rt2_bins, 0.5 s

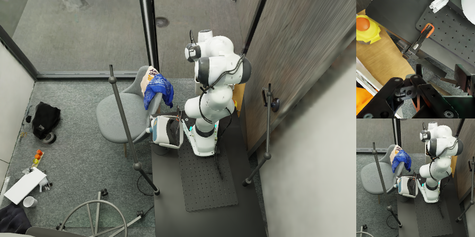R -52 -267 304, -8 41 -91, 82 54 18, 45. Camera 224 604 1586, -4 -45 -89, -100 10 0

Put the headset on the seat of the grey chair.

0 181 131 146 128 115 176 119
